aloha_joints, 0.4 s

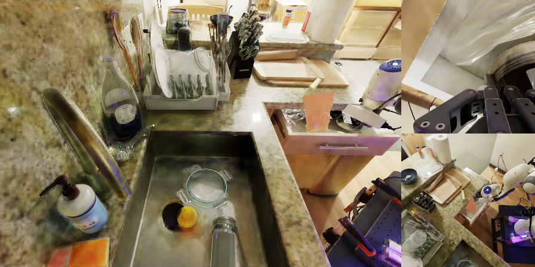R joints -49 31 2 -129 -72 162 112, 373 -393 -79, -4 -37 -93, 100 -3 -3, 7. Camera 267 618 494, 58 -44 -68, -59 -81 2
[-0.849, 0.538, 0.034, -2.254, -1.262, 2.826, 1.958, 0.08]

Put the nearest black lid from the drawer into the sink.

[-1.105, 0.414, 0.315, -2.298, -0.602, 2.515, 1.224, 0.00]
